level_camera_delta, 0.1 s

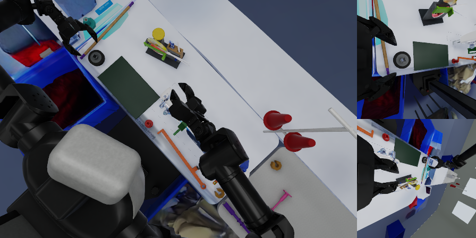R -7 817 174, -37 60 71, 70 -32 64, 28. L -434 1031 409, 33 87 -38, -77 2 -63, 92. Camera 1104, 0 100 7, 100 0 0

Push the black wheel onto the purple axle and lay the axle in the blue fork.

R517483450498501499508 L501514495499499501500
